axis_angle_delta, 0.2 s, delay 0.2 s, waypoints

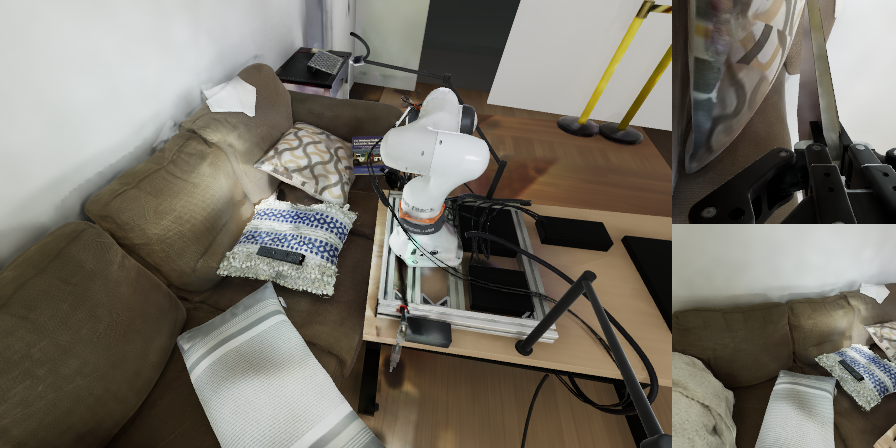R 125 -574 148, 86 -48 17, -5 26 96, 11. Camera 107 732 1105, 13 -69 -71, -98 -18 0

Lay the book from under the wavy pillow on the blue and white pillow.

position: 3.0 1.9 1.1; rotation: -0.37 -0.15 0.92 10.1; gripper: 0.0
